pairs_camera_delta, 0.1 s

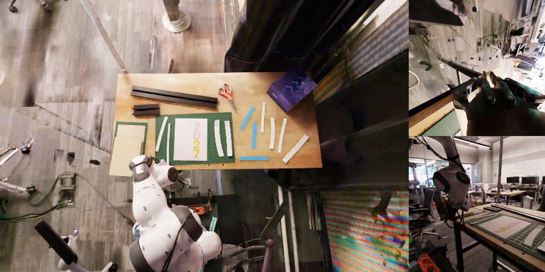R -371 214 1273, -71 12 69, -70 -20 -68, 12. Camera 1308, 0 -24 -97

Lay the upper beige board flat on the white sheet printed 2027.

position x=-5 y=-5 z=-35 rotation rx=-0.5 ry=+0.1 rz=+0.1 grip=-11
